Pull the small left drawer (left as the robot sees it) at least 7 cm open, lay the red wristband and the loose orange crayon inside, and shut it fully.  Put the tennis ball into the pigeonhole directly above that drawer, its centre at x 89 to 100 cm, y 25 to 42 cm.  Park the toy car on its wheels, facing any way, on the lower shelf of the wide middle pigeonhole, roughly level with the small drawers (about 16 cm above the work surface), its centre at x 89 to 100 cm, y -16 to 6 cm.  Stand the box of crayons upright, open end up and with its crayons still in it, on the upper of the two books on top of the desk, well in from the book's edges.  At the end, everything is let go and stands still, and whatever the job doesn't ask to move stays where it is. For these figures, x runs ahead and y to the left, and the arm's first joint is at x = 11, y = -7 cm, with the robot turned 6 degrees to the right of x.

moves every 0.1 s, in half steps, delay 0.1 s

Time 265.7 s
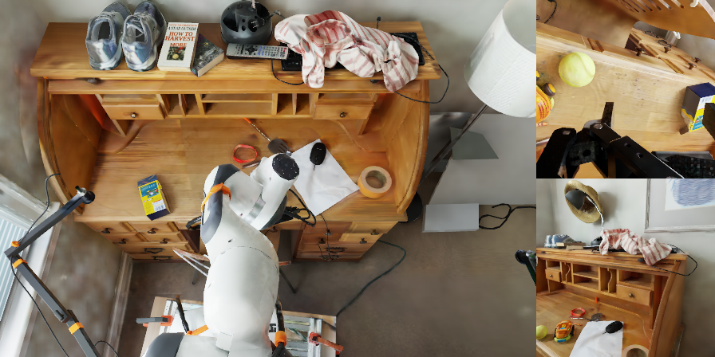C563 R477747352460591512414467462082e484631242

R553538543536484513500
R539532539524488508500
R543542548517490503500
R549544561514492500500
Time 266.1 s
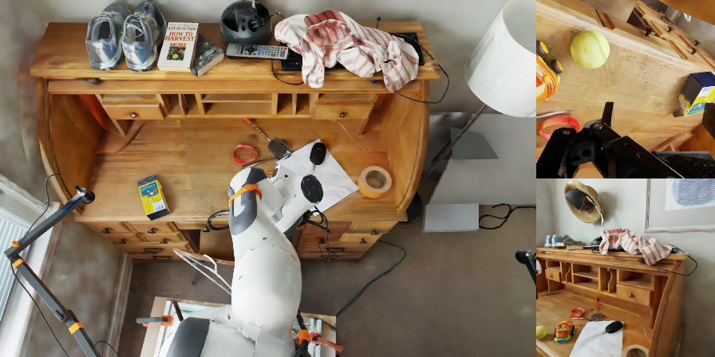C563 R483752355452584523419467451082e490631245

R553544566513492499500
R560552573510494495500
R565556576509494494500
R567560582507494493500
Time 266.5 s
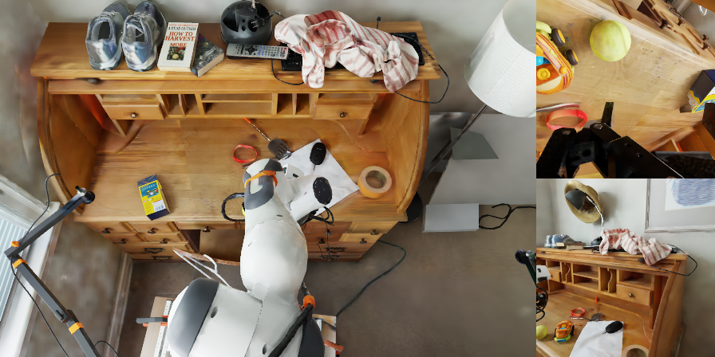C563 R489757362449582527421469447082e491630258

R570564580510492492500
R570566577511490493500
R562558567510490495500
R564558559515490498500
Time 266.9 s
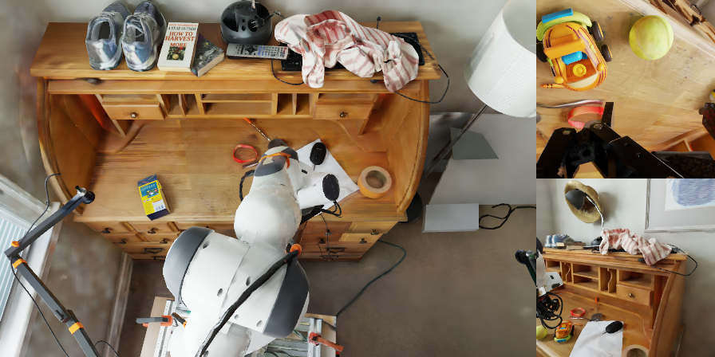C563 R497765371451581531422474444082e487630277

R566556553522488499500
R570554539531488503500
R576552526537488505500
R559538518528492504500
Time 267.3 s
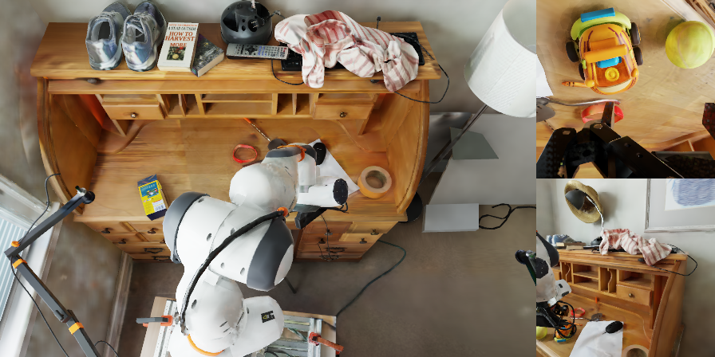C563 R504773376449577537425480437082e483635293

R551530509530492505500
R539522506532492506500
R532516506532492506500
R531514503530494505500
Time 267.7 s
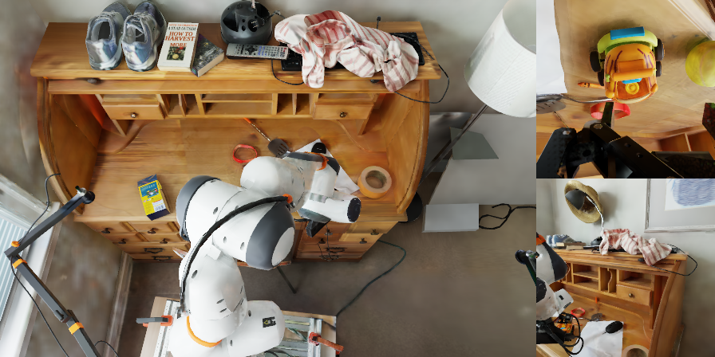C563 R511778375445570545427487433082e485640303

R528512504527496505500
R525510506526496504500
R521508508521496504500
R521508508519496503500
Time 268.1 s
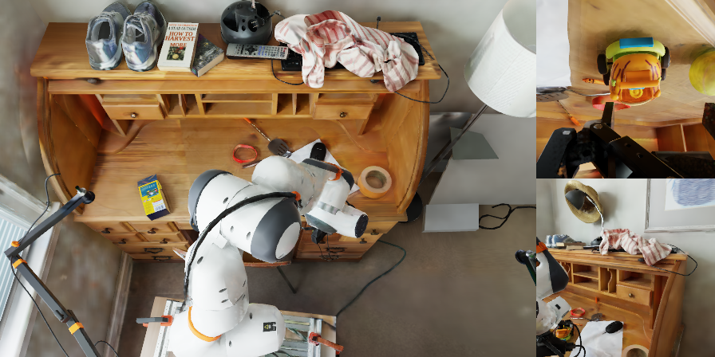C563 R514781373443563552429493430082e488643307

R520506510519496503500
R521506508519496503500
R518504509517498503500
R516502512512498503500
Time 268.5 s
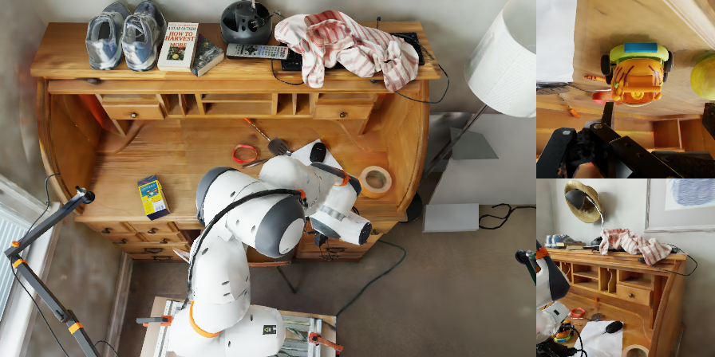C563 R516782372441559555430497428082e490645309

R512500515511500502500
R508496517509500501500
R507496516507500500500
R506494513506500502500
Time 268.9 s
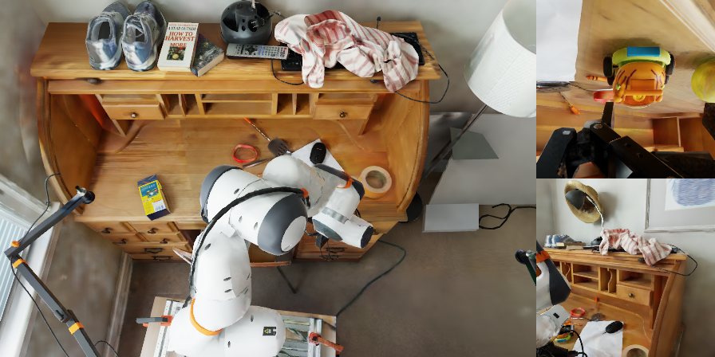C563 R517783372440557556431498428082e492647311

R507496511
R506498506
R503500502
hold
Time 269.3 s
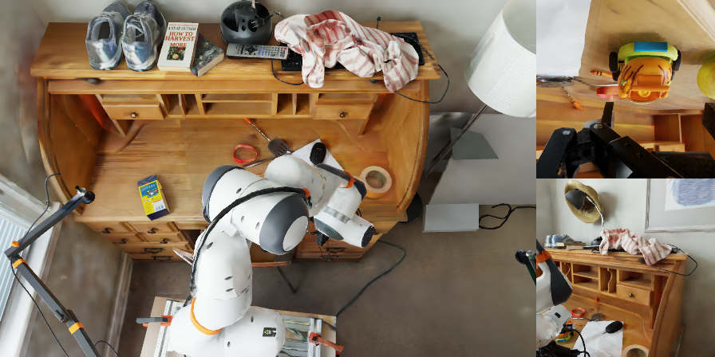C563 R518782374440556557431499428082e492647311

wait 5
R493508507
R485518516500502500500
R474532526500504500500
R466546531499506497500
